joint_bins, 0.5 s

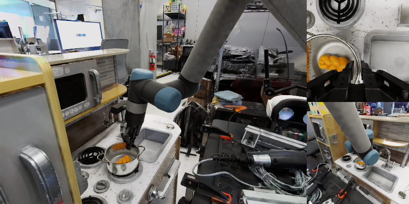R joints -198 -45 109 -161 -82 -21, 629 -28 76, 17 9 -98, 7 -99 -8, 14. Camera 291 439 482, 42 -83 -37, -89 -45 0

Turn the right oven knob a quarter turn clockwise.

132 87 156 141 122 134 103
